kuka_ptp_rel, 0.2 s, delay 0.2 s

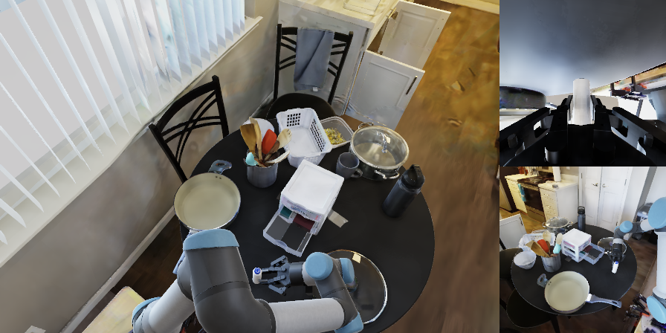R joints -218 -60 100 -73 -70 13, 426 -55 78, -41 76 -51, -88 -47 1, 25. Camera 92 -227 1231, 48 34 -81, 58 -82 0

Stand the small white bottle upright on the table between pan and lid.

PTP_REL {A1 0.08, A2 0.50, A3 0.16, A4 -0.66, A5 0.06, A6 0.03}
GRIP(0.5)
